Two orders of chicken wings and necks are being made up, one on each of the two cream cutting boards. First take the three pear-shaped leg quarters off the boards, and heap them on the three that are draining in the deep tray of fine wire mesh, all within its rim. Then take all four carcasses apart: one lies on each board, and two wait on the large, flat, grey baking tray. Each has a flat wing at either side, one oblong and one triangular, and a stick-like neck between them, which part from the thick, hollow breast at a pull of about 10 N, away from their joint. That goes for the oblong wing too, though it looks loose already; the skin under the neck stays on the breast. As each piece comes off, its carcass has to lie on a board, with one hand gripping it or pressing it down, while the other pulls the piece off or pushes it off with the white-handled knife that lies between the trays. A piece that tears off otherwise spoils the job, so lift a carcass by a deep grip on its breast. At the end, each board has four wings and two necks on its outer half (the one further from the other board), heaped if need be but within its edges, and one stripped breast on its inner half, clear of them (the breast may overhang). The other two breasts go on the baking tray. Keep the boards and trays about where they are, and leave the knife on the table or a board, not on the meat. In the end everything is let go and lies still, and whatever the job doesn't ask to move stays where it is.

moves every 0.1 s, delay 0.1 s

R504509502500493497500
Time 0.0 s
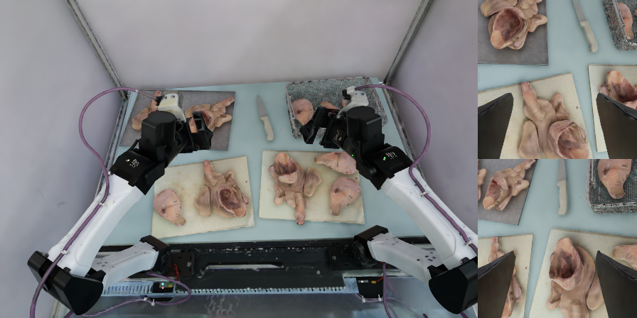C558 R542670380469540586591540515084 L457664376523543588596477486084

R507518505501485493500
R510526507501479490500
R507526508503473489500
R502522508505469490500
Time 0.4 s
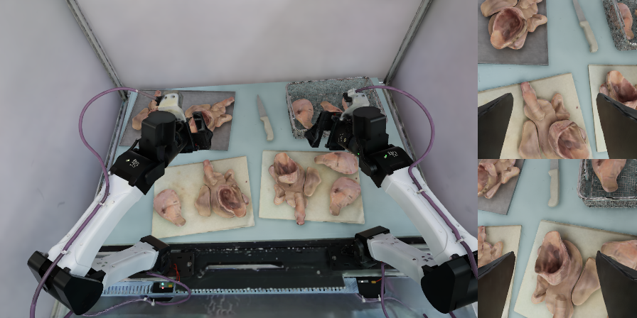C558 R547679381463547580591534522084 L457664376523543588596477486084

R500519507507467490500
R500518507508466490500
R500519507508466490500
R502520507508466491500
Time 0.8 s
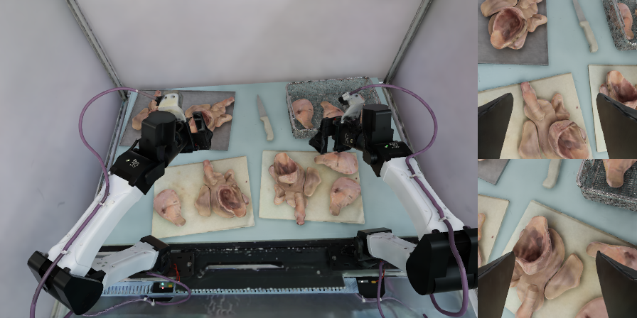C558 R550689383448551568585526545084 L457664376523543588596477486084

R503519507508466491500
R504516506508467491500
R504513506509467491500
R505512506509467491500
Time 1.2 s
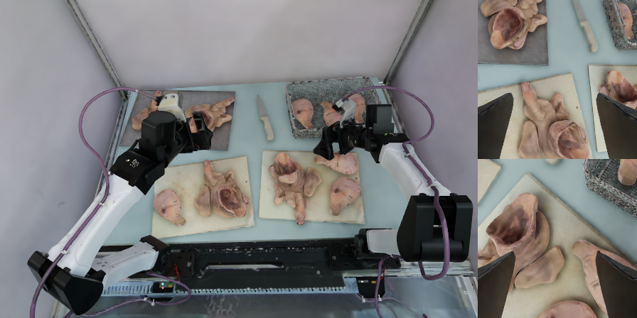C558 R553699386437557553573518566084 L457664376523543588596477486084

R506515505507467491500
R506517504506467492500
R507519503505468492500
R506518500504470493500
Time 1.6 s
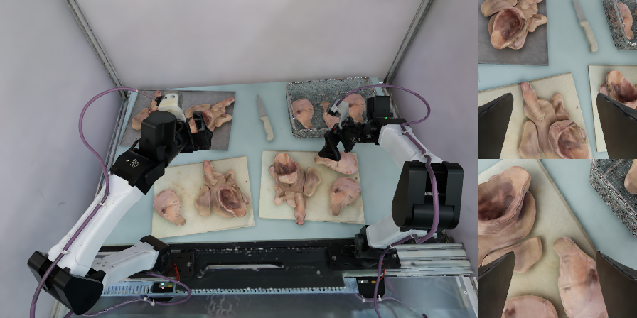C558 R556706389432562539556509583084 L457664376523543588596477486084

R505514499504473495500
R503510498503477497500
R501503497503483499500
R500501497502486500500
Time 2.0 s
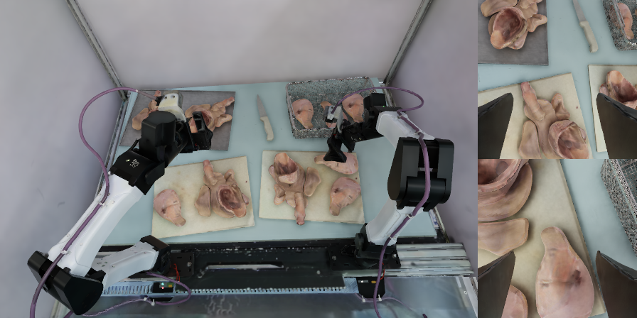C558 R559713391430568523534503594084 L457664376523543588596477486084

R500500497501488501500
R501501499500490500500
R502502499499491500500
R503503498499491500500
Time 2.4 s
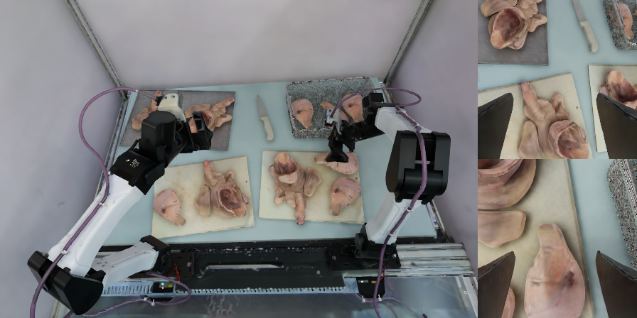C558 R560715391429569518525500597084 L457664376523543588596477486084

R504503499499491499500
R504502498499493499500
R503500497498495500500
R502498496498497500500
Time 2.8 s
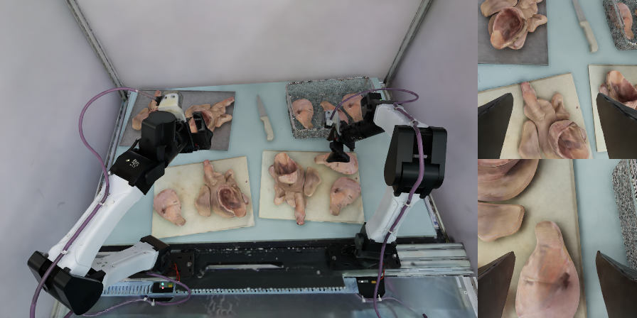C558 R560717392429569513518499598084 L457664376523543588596477486084

R502496497
R502496497
R501496497
R501497498
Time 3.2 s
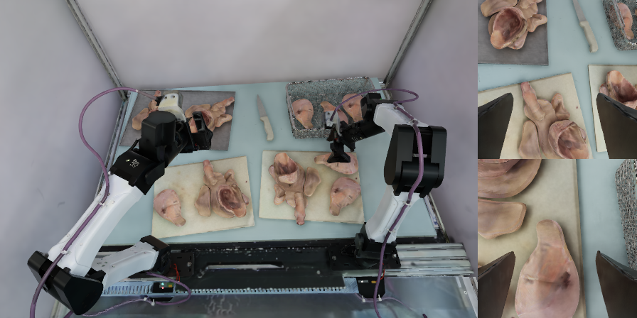C558 R560717392429570512516499599084 L457664376523543588596477486084

R500499498
R500500498
hold
hold
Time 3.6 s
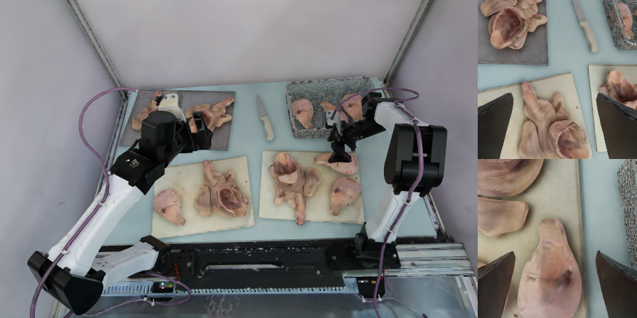C558 R561716391429570510515501599084 L457664376523543588596477486084

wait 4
R500513501
R501526500
R502535499
R503541497
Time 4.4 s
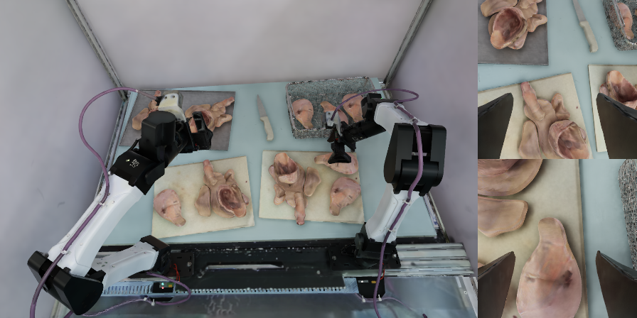C558 R561720391429570510516502599084 L457664376523543588596477486084

R505530498
R508518500
R512509499
R514507496
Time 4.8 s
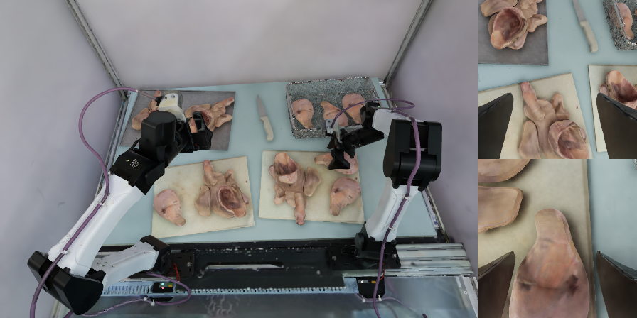C558 R563727390429570510516503599084 L457664376523543588596477486084

R516507494
R516507495
R512507496
R510507498
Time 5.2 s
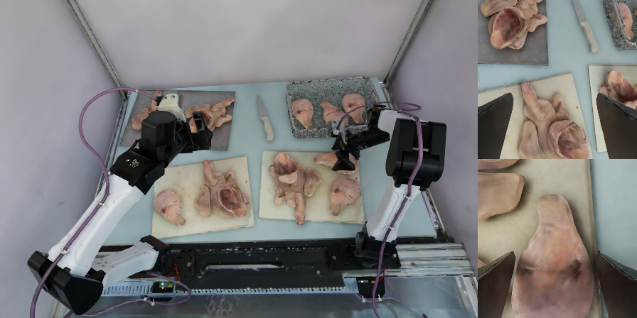C558 R567727389428569510517504598084 L457664376523543588596477486084

R510508499502499499500
R511509499
R512509499
R510508500503499498500
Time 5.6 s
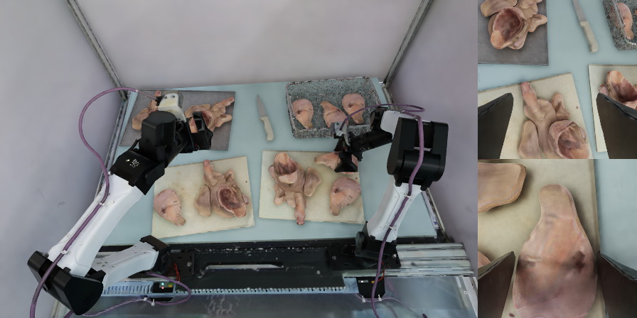C558 R568728388428568510517504598084 L457664376523543588596477486084

R508506501503499498500
R507506501503499497500
R507506501503499497500
R507506501503499497500
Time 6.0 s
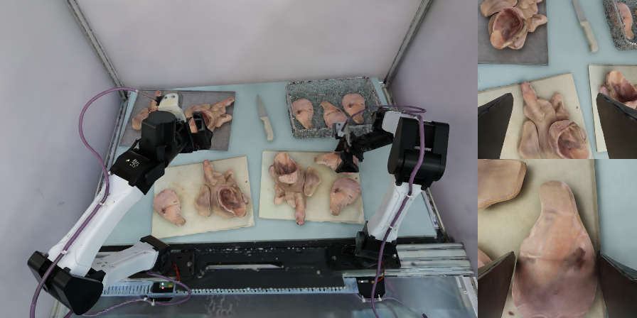C558 R569728388427568510517504599084 L457664376523543588596477486084

R506506501502499497500
R506506500502499497500
R505506500
R505506501
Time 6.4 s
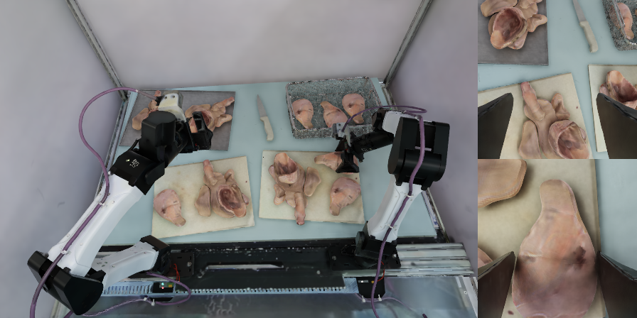C558 R569728388427568510516503599084 L457664376523543588596477486084

R504505501
R504504501
R504504501
R503503501
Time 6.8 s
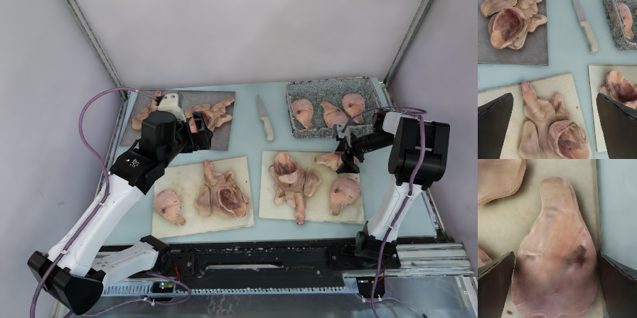C558 R570729388427568510516502599084 L457664376523543588596477486084

R503503501
R502502501
R502501501
R501501501
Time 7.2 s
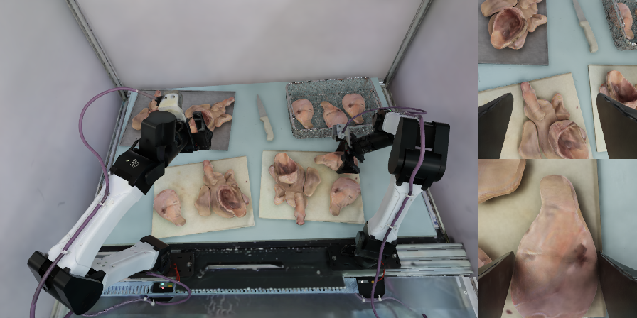C558 R570729388428569510516502599084 L457664376523543588596477486084

hold
R501500501500500500468
R501500501500500500468
R501500502500501500472
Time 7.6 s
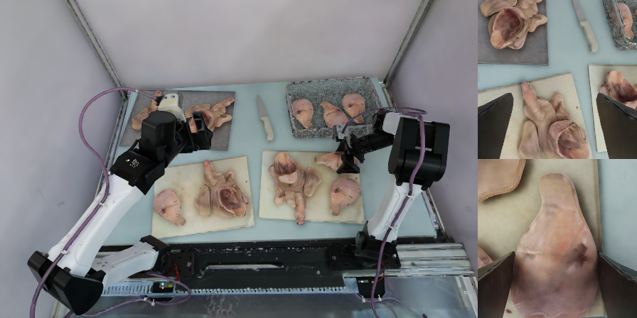C558 R570730388428569510516502599081 L457664376523543588596477486084

R500500502500501500473
R500500502500501500473
R501500502500501500473
R498487504502501502490
R496475507503501503490
R495462509505501505490
R493451511506501506490
R493452512507501506490
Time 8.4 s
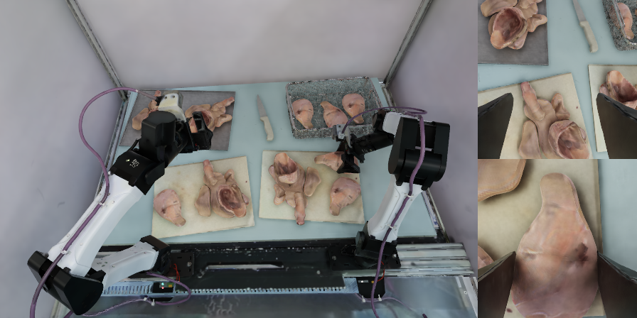C558 R572729388430570510516501599080 L457664376523543588596477486084

R489454509506501508490
R483457502504500510490
R480459500503500511490
R480459500503500511490
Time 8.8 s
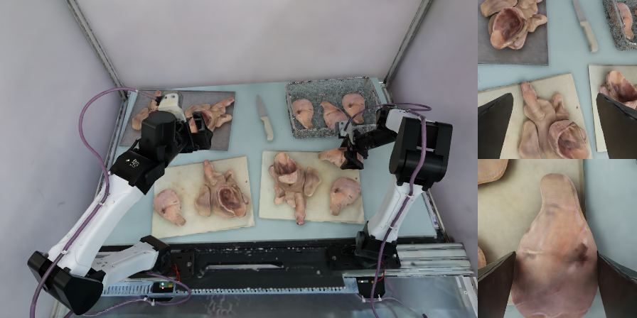C558 R574728390431572513516498599080 L457664376523543588596477486084

R480459501503501511490
R480461501503501510490
R481468499502501511490
R482479497499501511490
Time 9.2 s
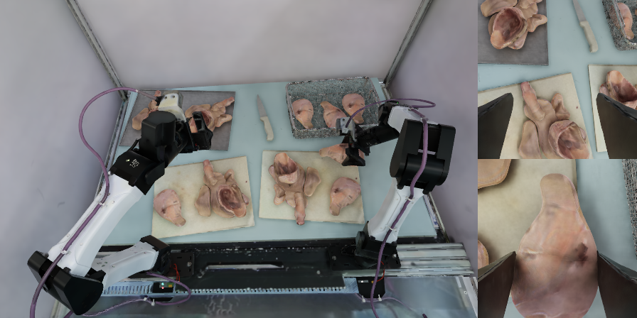C558 R574721392432572516516494599080 L457664376523543588596477486084

R482490495497501511490
R485497496497500510490
R488499499498500508490
R492500501500500506490
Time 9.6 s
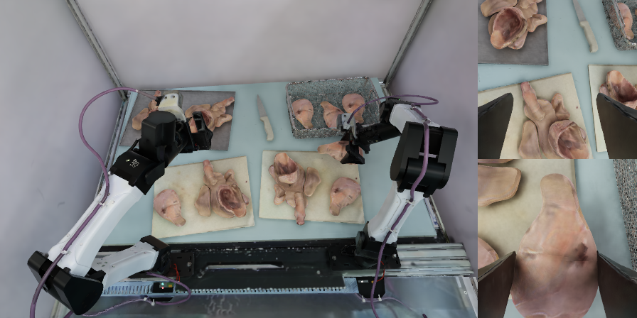C558 R571717390427567515517496599080 L457664376523543588596477486084

R495502502500500504490
R498504502
R500505501
R501506501
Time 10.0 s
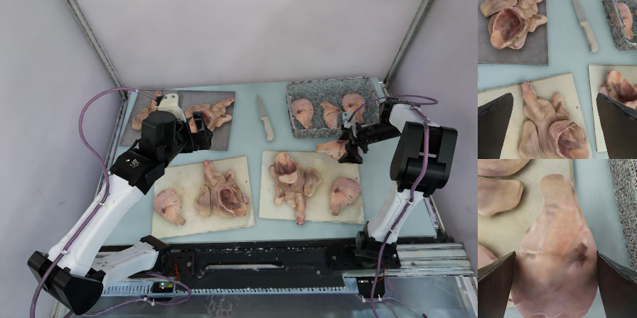C558 R569716391425564515517497598080 L457664376523543588596477486084

R501505501
R501503501
R502501501
hold
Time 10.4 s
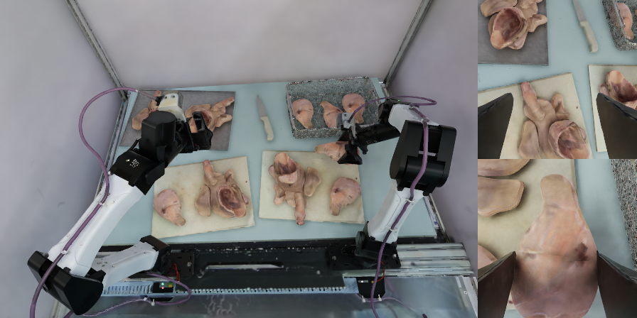C558 R569717391425564515517498598080 L457664376523543588596477486084

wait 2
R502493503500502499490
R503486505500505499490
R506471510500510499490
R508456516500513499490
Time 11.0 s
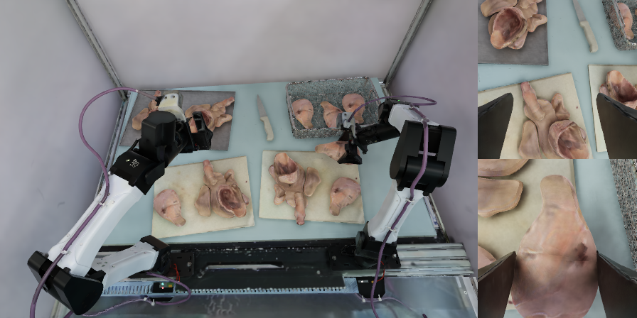C558 R569717391425564515519499598080 L457664376523543588596477486084

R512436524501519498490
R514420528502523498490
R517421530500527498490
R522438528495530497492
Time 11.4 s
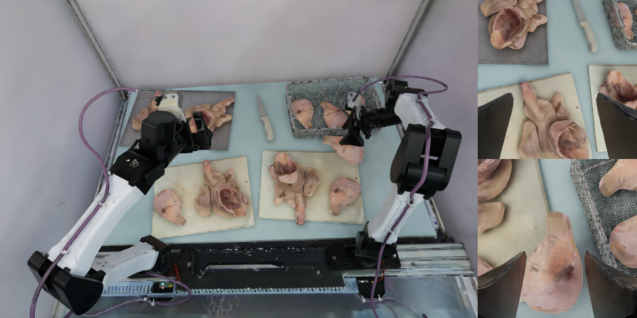C558 R571694402428561533535492593052 L457664376523543588596477486084

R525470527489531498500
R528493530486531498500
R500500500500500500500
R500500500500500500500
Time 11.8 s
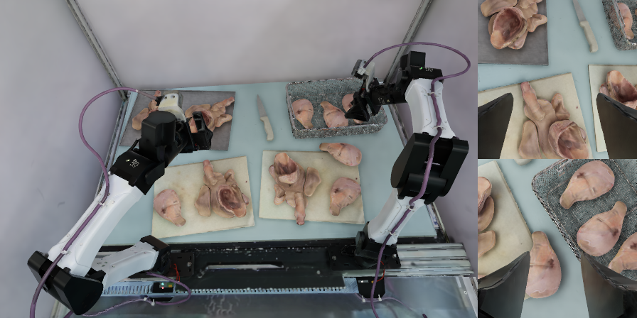C558 R573681408432558544552497585052 L457664376523543588596477486084

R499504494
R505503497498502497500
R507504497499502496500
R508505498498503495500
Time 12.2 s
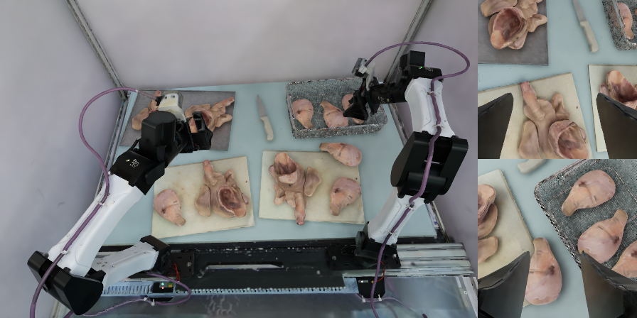C558 R571681408428555542549498587052 L457664376523543588596477486084

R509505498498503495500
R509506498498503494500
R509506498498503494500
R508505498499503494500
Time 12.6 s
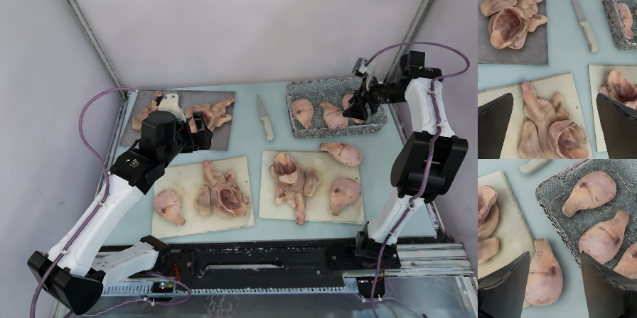C558 R571681408428555542549498587052 L457664376523543588596477486084

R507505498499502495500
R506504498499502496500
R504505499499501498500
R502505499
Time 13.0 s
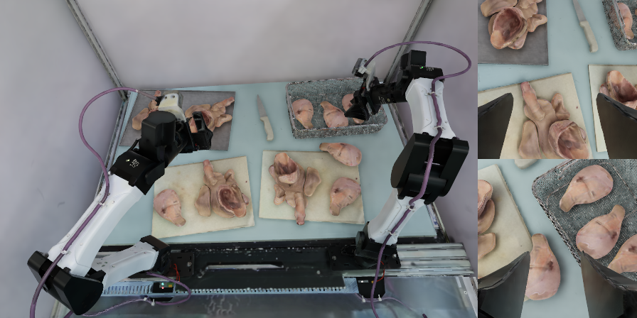C558 R572681408431558543550496586052 L457664376523543588596477486084

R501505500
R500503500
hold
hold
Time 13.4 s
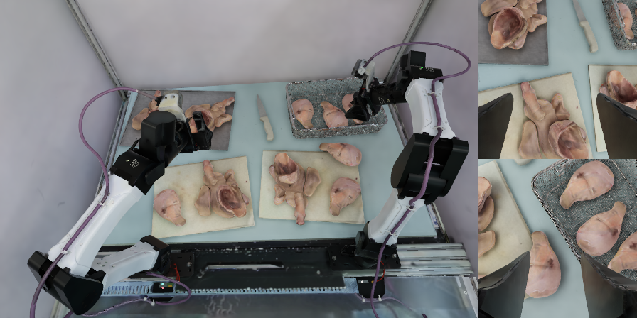C558 R573682407431559543551496586052 L457664376523543588596477486084

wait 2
R500516498496501495500
R500531496492502490500
R500536495491502489500
R500539497491502486531
R501540499491503484531
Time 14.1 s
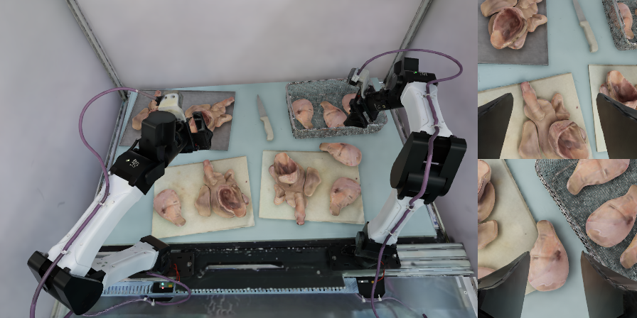C558 R573690404436566538551500586057 L457664376523543588596477486084

R503537500492504485522
R503541500491504485500
R505540501491505485500
R505541502491504485500
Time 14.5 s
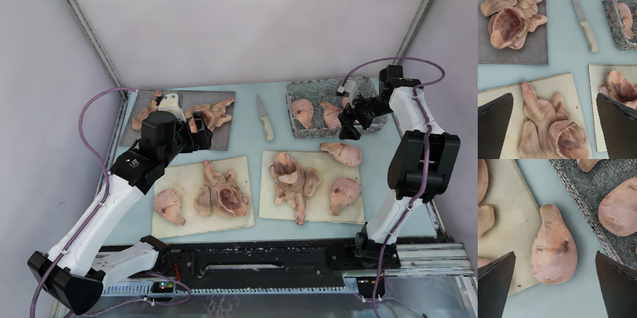C558 R573701402447579532553501585083 L457664376523543588596477486084

R503532504493504489500
R504528504494504490500
R504524504495504492500
R502523503495503492500
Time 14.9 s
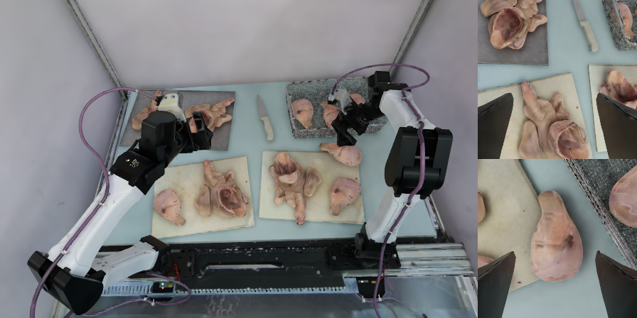C558 R573708401455585528554501584083 L457664376523543588596477486084

R501523503495502493500
R500521502496502494500
R500519503496502495500
R500518503497502495500
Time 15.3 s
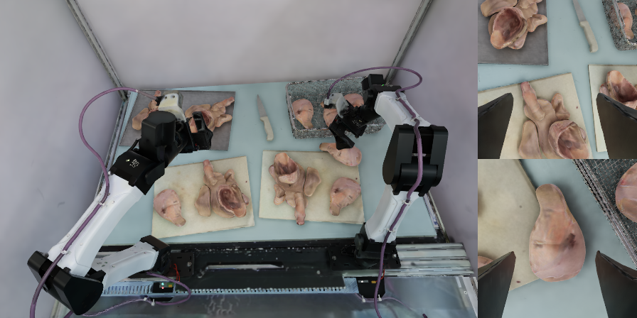C558 R574713400460588524555502584083 L457664376523543588596477486084

R500517504497502495500
R499517503497502495500
R499514503497502496500
R499512503498502497500
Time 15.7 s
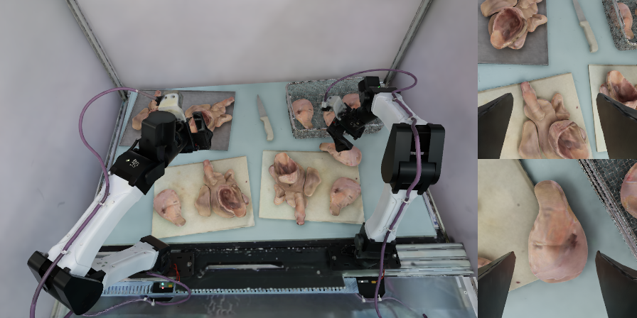C558 R574716400464591522556502583083 L457664376523543588596477486084

R499510503
R499508504
R499508504
R499507504
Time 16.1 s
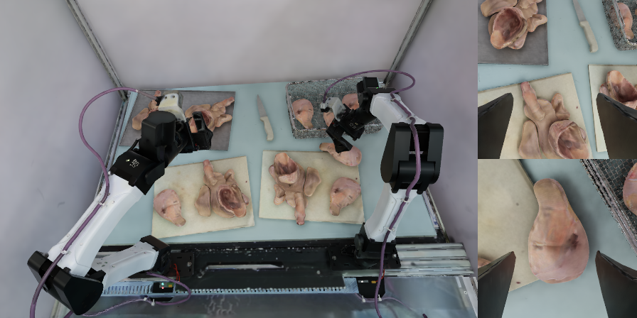C558 R574717400465591522556502583083 L457664376523543588596477486084

R499506504
R499504503
R500501502
hold
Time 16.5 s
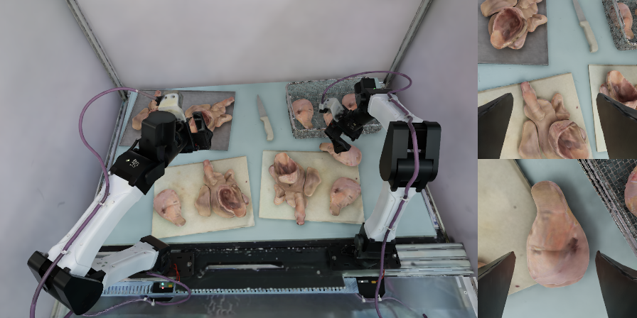C558 R574719400466592521557502582083 L457664376523543588596477486084

hold
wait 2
R499511501
R499521501501499500500
R498524501
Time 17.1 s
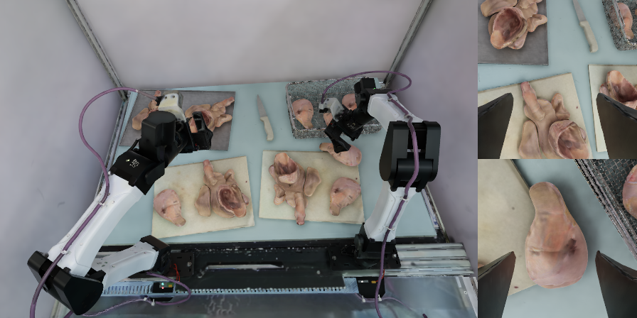C558 R574720401466591523557501582083 L457664376523543588596477486084

R499527500
R499522502
R500518503
R502513500
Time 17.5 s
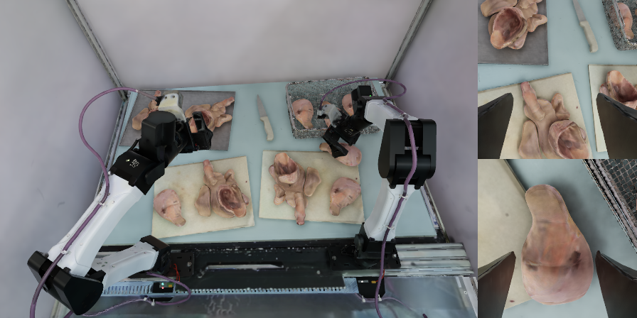C558 R574727400466592522557502582083 L457664376523543588596477486084

R505510498
R505506498
R507506497
R507505496
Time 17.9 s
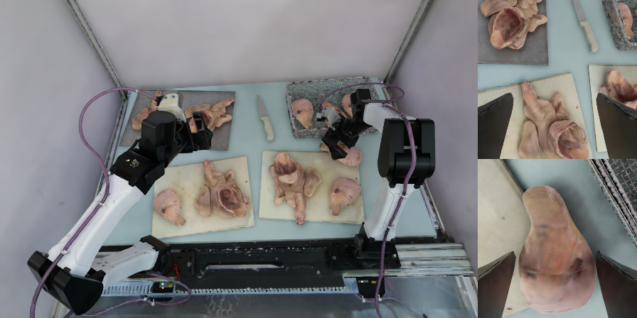C558 R574729400466592522557501582083 L457664376523543588596477486084

R509507495
R511507494
R510505495
R507504495
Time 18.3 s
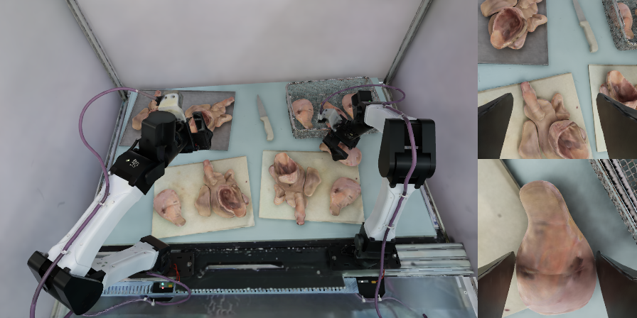C558 R575731400466591522557501582083 L457664376523543588596477486084

R507503495
R506503496
R506502496
R506502496
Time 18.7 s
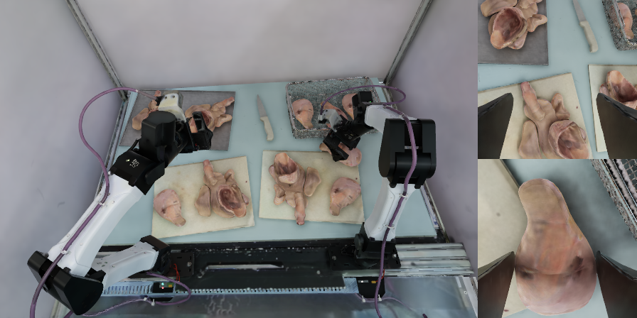C558 R575731400466591522557501582083 L457664376523543588596477486084

R506502496
R505502496
R505501497
R504501497
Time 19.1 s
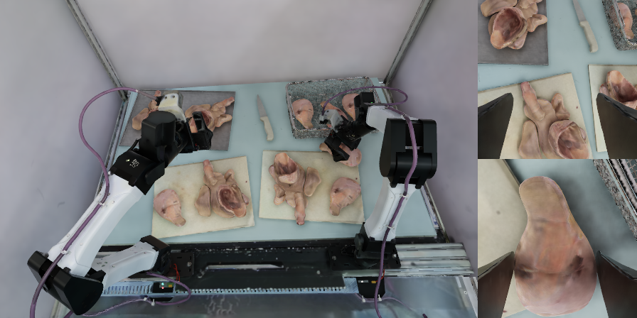C558 R575731399464591523556501583083 L457664376523543588596477486084

R504500497
R503500498
R502500498
R502500498
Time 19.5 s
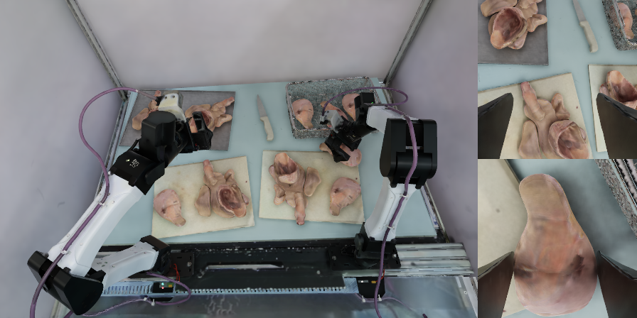C558 R576732399465591522555501583084 L457664376523543588596477486084

R502499498
R501499498
R501499498
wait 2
R501499500500500500469
R501499500500500500469
R500499500500500500472
R500499500500500500474
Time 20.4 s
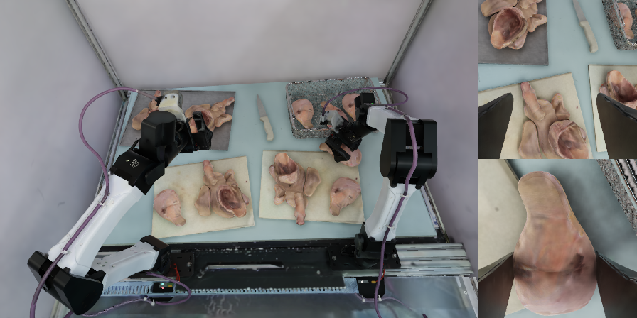C558 R576732399465591522555501583079 L457664376523543588596477486084

R500499500500500500475
R500499500500499500475
R500486504502499500490
R499474508504499501490
R499461512506499501490
R498450516509499502490
R496453518510498502490
